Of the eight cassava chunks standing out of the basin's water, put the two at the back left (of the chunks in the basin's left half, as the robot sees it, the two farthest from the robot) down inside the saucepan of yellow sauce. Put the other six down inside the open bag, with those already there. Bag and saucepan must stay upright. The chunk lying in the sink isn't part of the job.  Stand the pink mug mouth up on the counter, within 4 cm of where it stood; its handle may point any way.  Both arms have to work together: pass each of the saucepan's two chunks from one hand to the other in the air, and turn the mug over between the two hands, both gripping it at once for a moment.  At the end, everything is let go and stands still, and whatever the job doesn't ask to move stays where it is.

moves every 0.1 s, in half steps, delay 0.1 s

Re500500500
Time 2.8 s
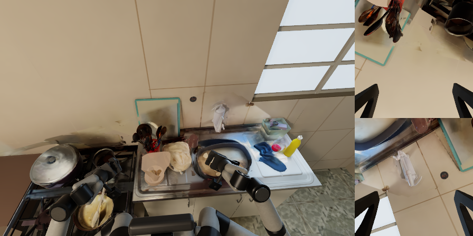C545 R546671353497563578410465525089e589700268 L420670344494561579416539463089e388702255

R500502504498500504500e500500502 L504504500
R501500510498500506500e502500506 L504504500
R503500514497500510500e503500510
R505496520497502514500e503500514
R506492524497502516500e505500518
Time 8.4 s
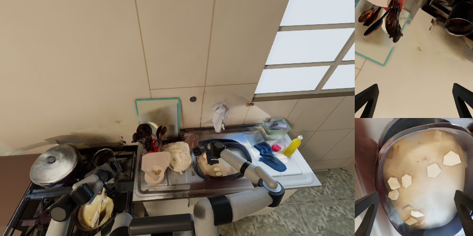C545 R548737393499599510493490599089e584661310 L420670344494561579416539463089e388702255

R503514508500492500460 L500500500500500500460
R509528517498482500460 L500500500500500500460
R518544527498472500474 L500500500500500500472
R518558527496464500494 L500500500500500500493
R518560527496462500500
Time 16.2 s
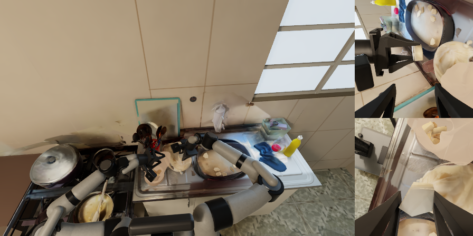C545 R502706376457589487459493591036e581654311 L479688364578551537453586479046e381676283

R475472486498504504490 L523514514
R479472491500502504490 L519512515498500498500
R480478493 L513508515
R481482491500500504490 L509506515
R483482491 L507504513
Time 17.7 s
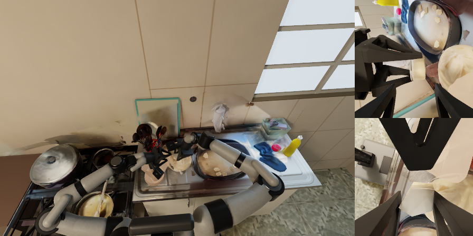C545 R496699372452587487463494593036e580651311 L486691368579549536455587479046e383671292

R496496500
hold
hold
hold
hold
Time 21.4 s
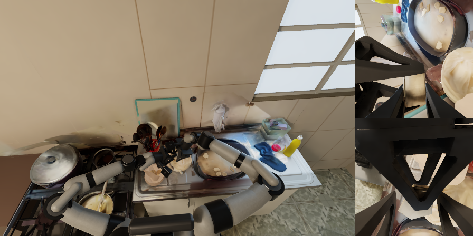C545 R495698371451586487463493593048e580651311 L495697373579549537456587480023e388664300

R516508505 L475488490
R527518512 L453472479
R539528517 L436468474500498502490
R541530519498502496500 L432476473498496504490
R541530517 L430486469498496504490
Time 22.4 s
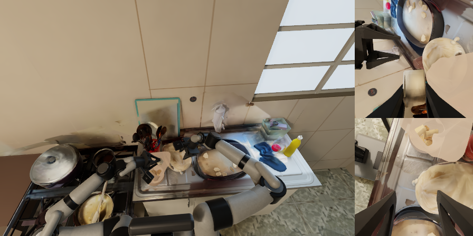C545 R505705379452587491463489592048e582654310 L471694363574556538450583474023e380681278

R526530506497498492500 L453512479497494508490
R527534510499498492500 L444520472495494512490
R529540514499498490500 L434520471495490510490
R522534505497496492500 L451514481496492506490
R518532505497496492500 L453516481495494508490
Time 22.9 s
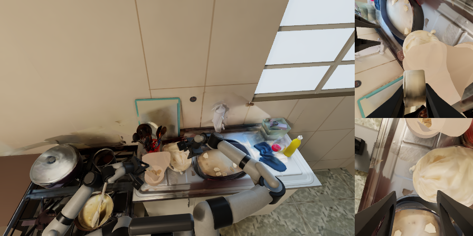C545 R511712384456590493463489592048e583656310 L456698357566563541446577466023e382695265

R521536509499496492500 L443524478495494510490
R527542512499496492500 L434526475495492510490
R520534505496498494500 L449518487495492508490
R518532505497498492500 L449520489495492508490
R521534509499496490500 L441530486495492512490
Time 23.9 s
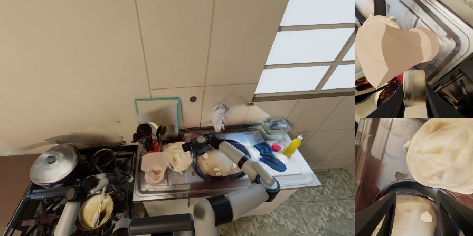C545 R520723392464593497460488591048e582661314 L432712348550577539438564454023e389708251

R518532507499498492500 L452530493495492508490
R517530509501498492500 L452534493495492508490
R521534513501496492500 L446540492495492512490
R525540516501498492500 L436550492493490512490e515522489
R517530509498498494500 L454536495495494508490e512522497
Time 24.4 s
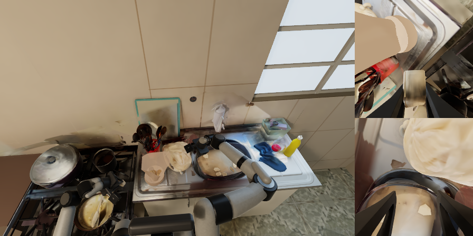C545 R526731396470595499459488590048e581665316 L418723346539584539435555447023e391711248

R515528509500498494500 L452530497497492508490
R519532513503498492500 L444532496497492512490
R525538520503498492500 L436546492493490512490
R517530515 L454536493493494508490
R513526517502500496500 L454534493495494510490
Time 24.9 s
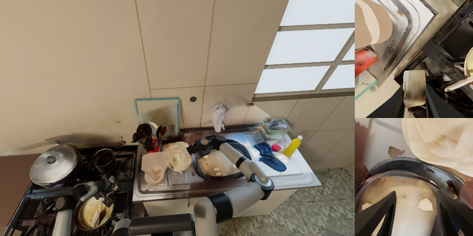C545 R530737399475597499457489590048e580668318 L407730345531587538435549442023e393713246

R517528521504498494500 L446540492495492512490
R522534524505498492500 L436548492493490512490
R515528515502500494500 L454536493495494508490e508516503
R513526515504500494500 L458534495495494508490e508518505
R517528521506498494500 L446536494497492512490
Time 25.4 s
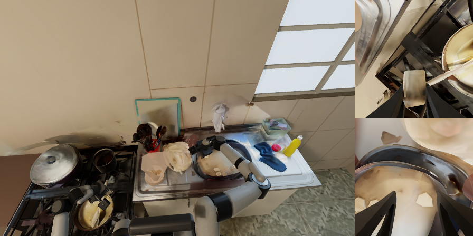C545 R535743404479598503456488589048e579672321 L395741343521591535434540436023e394715246

R524534524504498494500 L434542494495490512490
R517528515 L454530495495494508490
R513526515502500494500 L458528497497494508490
R515528521505498492500 L450536497497494510490
R520534523505498492500 L438546492495490512490
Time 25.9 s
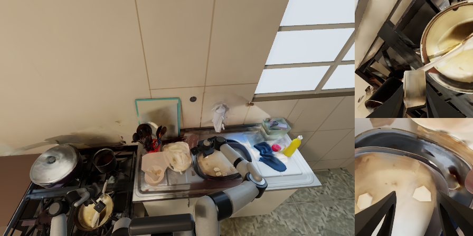C545 R539749408483598505455488588048e578675322 L383749342511594532435531431023e394717247

R515528515 L456530495497494508490
R513528515504498496500 L458528497497494508490
R517528519504498494500 L448536496497494510490
R521534519505500492500 L440542494495492510490
R513528515 L456528497497494508490
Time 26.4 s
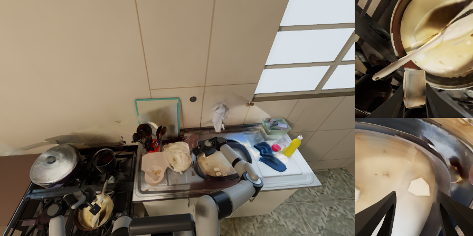C545 R545756413489599509454487588048e575679325 L369761339500596528437521425023e395719249

R509524513502498496500 L464522500497494508490e507518517
R511518513 L468522498498496506490e507520517
R511518511502498496500 L468522496498494504490
R507518509 L472516498500496504490
R504516506 L480512501500498504490
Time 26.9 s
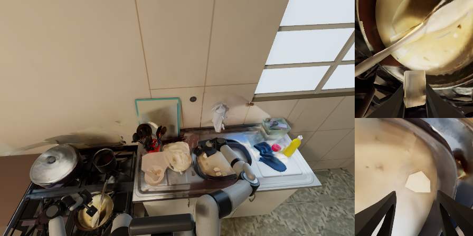C545 R548760416491599510453487587048e574682327 L361766339494597525439516422023e395721252

R504512506502500498500 L484512499
R506512506 L486508499500498502490
R506510504 L486508499500498502490
R506512504500500496500 L486508499500498502490
R504510504 L486510497498498502490
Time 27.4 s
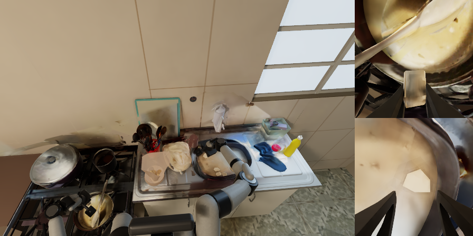C545 R549762417492599511453487587048e573683328 L358768339491597524440514421023e395722253

R502508504 L490508499
R502506502 L494504500e506510506
R502506500 Le506510504
R502506500
R502506500
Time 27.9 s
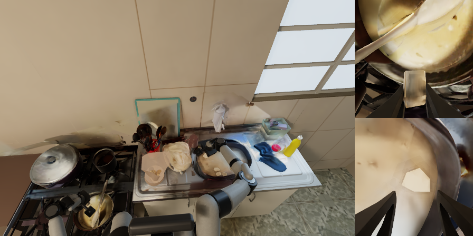C545 R549762417493599511452487587048e572683328 L357769339491597524440514421023e396723254

hold
hold
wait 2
R500520504502498500509 L496526504
R498538506502496500509 L493546508500498502490
R496536500500498500506 L497536508
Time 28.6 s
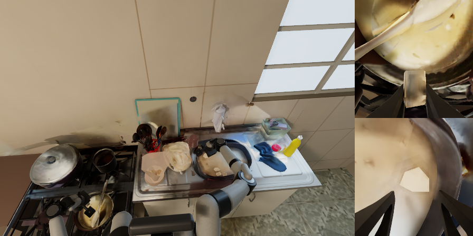C545 R550765419493599513451486586055e571685329 L356774339489597522440512421023e396724256

R494526498 L497524510
R498516504 L493524512
R500512506500498500500 L495528510
R498512502 L497522508
R496512500 L497516508
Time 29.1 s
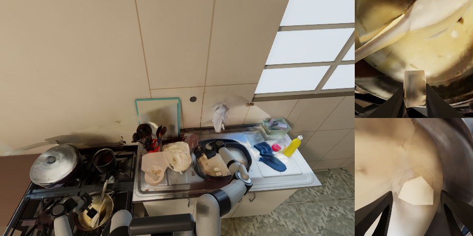C545 R549770419493599512450486586056e569688330 L355781340489597523441512420023e397726258

R498510500 L497512508
R500506502 L498510506
R500506502502498498500 L500512506e496496498
R500508502 L497512508e496496498
R498508500 L498512504
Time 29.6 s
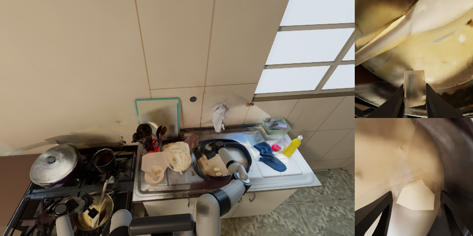C545 R549772419493599513450486585056e568689331 L355785341490597524441513420023e397727259

R496506498 L496506502
L500500504
hold
hold
R500500500500500500460 L500500502502500500525
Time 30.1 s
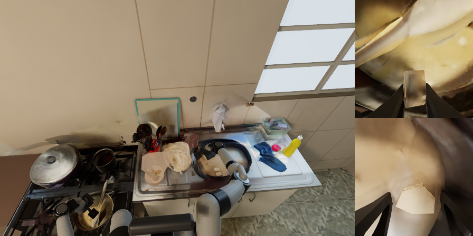C545 R549773419493599513449486585056e568690331 L354786341490597523441513420023e397727259

R500500500500500500460 L500500502502500500525
R500500498500500500460 L500500502502500500523
R500500500500500500461 L500498502502500500505
R500498500500500500461
R500500500500500500461
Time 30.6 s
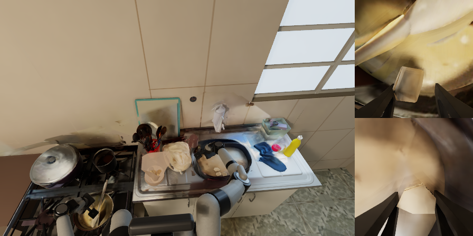C545 R549773419493599513449486585040e568690331 L354786341490596524441514420046e397727259

hold
R500484500 L502474494
R500468500 L505448486
R498446496498502502490 L517416481
R500432494 L533402480500506496500
R499436488496502500490 L543416487502510494500
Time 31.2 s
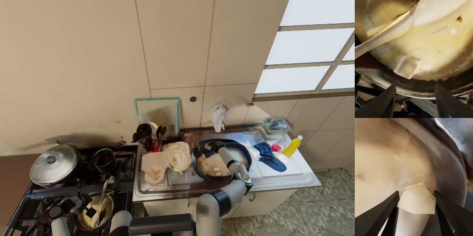C545 R546767419491599514449483585040e570687329 L356773339491596526443516420046e397725255

R493454482494502500490 L545440491501510492500
R490466475492502501490 L551452493501510490500
R495480480494502500490 L528468496500506496500
R495476482494502500490 L532466500502506496500
R490474475492502501490 L544458501503508490500
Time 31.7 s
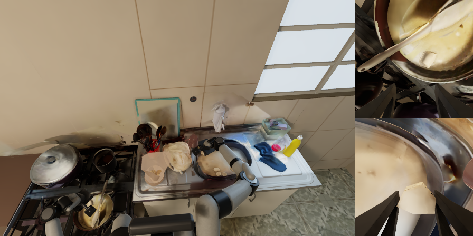C545 R543757416488598513451483585040e574681326 L366758338500596529439523424046e396720250

R482468473492502503490 L554444504505510488500
R493476482 L532468502502506494500
R495478480494502502490 L534470500502506494500
R490476473492504501490 L544460499503506490500
R480468471492502503490 L554444502505510490500
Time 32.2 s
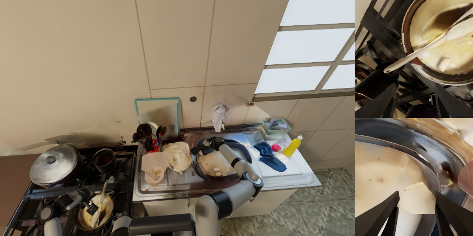C545 R539752412484598510452483586040e576678324 L375748338509594533438531428046e395718247

R489474481 L534466500502508496500e493482491
R493478480494502502490 L534470500502508494500
R490478473492504501490 L546460501503508490500
R482470469492502503490 L556444504505510488500
R491476479 L534466500502506494500
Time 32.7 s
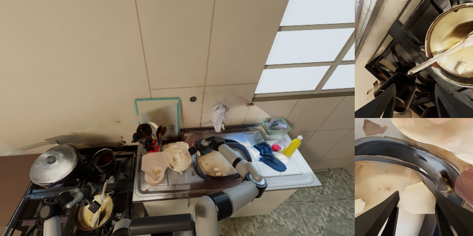C545 R533746408479598508454483587040e578674322 L386736340518591536436539434046e394715245

R493478480494502500490 L534470498502506494500
R488476473492502501490 L544458499503508492500
R478468468492500503490 L554444504507510490500
R491476481494500502490 L534468502502506494500
R494480478494502502490 L536468502502506494500
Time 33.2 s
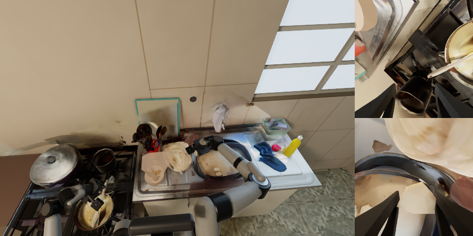C545 R528739404476597507455482588040e579670320 L395726340527588539436547439046e394713245

R488478471492502501490 L546456503505508490500
R480468471492502503490 L558446504507512490500
R489476481494500502490 L536468502502508494500
R491478479494500502490 L538470505502508494500
R488476471492502501490 L550464507505508492500
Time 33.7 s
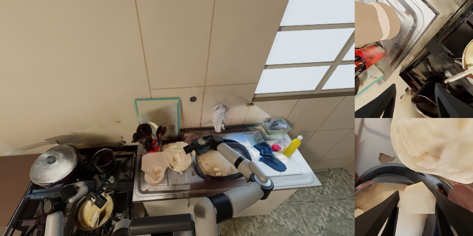C545 R524734400472596505457482589040e580667318 L405717341536584540437554444046e393712246

R480468469492502503490 L565454510507510490500
R490478477494500502490 L543468509506508494500
R492482477492500499490 L541472509507508492500
R488478473492502501490 L555466514507508490500
R478468468492500503490 L571460515507512488500
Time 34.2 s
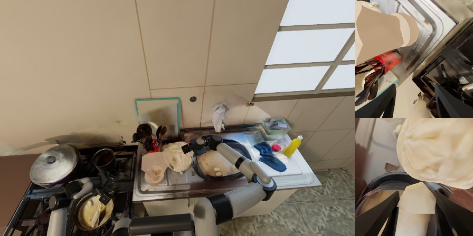C545 R519728395468595503459484590040e581664316 L418708344546579541439562451046e391710249

R489478479494500502490 L545474509504508494500
R491480479494502502490 L543478511505508492500
R486476473492502503490 L559476518505508490500
R478468468492500503490 L573472519507512488500
R489478479 L547482511504508494500
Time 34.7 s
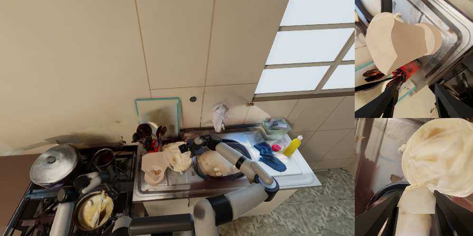C545 R515723391464593501460484590040e582662315 L430702348554573542441568457046e388708253

R489478479494500502490 L545484513504506494500
R486476473492502503490 L559478518505508490500
R478468468494500504490 L573478519505512490500
R489478479 L545484511504508496500
R489478481496502502490 L547486511504508496500
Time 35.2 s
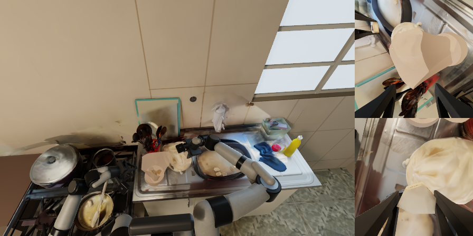C545 R510717386461592499461484591040e582659313 L445697352563567540443574464046e384702260

R486474477494502504490 L559480518505508490500
R476466472494500506490 L573478521507510490500
R487476481 L547486511504508496500
R489476483496502504490 L545486511504508496500
R483470479496502504490 L557482518505508490500e490446535
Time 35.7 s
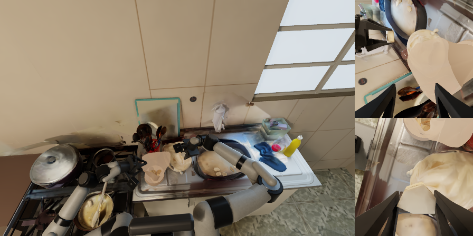C545 R506712382457590496463487592040e582656312 L456692357570559540449581470046e381694268

R476464474496502506490 L573480519507510490500e491432545
R485472485 L547492509500508494500
R489476487 L543500515498506494500
R483472483498502504490 L557492520503506492500
R475464478497502508490 L567494521504508494500
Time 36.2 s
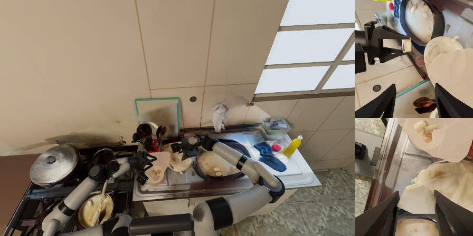C545 R502707377454589493464488593040e582654310 L470689361576553538453585476046e380684275

R485474489 L545494513502506496500
R491480491 L533506514
R489480489500502502490 L531508516
R487478489 L531512514
R490480493500502504490 L525512510502502500500
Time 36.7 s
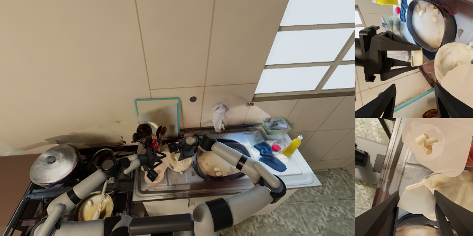C545 R497702374451587493465488593040e582653310 L481689365578550536455586479046e381675285

R492484493 L517508509e507494518
R494486494 L513506509
R496488496 L514506507
R496488498 L514506507
R494488496500502502490 L512506507
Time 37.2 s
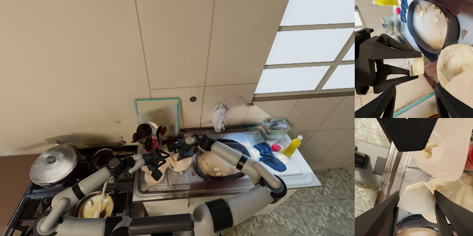C545 R496700372450586493466488593040e582652309 L485691367579550536454587480046e382671289

R494488496 L512504507
R496490496 L508502505
R500492500 L504500502
R500492500
R500494500
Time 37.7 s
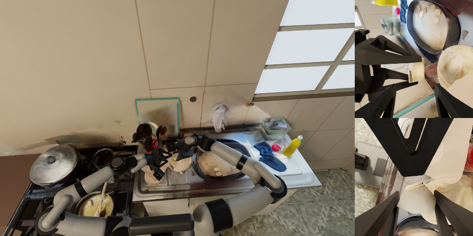C545 R495699372449586492466488593040e582651309 L487692367579550536454587480046e383670291

R500494500
R500496500
hold
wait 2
L513508509498500498500
L523516514494500498500
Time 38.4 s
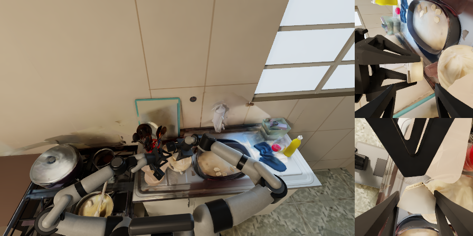C545 R495698372449586493466488593040e582651309 L487692368579549537455587480046e384669293

L525522512492500501500
L521518509494500502500
L517514509
L514512507496500500500
L510512505
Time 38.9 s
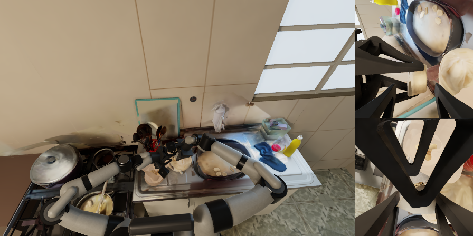C545 R495698372449586493466488593040e582651309 L493696371579551535455586477046e386666298

L510510505494500500500
L510510505e511480515
L510510507e511478515
L508504501
L504502496
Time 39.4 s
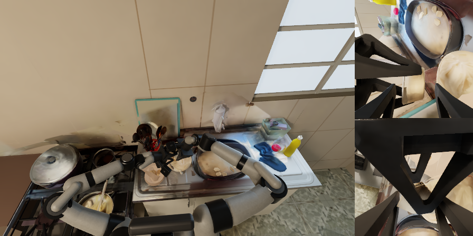C545 R495698372449586493467488594040e582651309 L495698373579551534455586474046e388663301

hold
hold
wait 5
L500500500498500500460
L500500500498500500460
L500502500500500500467
